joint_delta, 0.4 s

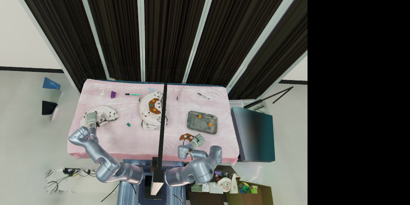R joints 30 -107 28 -101 -6 105 -44, 327 -315 18, 41 34 -85, 64 -77 0, 47, tips -23 88 126, -37 130 140, -40 79 98, -50 82 79, -68 78 74. L joints -43 -76 16 -78 27 61 3, 434 472 77, 21 -18 -96, 93 34 14, 96, tips -8 65 137, 4 153 140, 15 78 86, 28 81 72, 46 79 68. Camera -146 24 1382, 51 0 -86, 4 -100 3

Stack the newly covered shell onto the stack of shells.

R499500503501502501501523t498494505i500507500 L500500500500500500500498t500500500i500500500m500500500r500500500
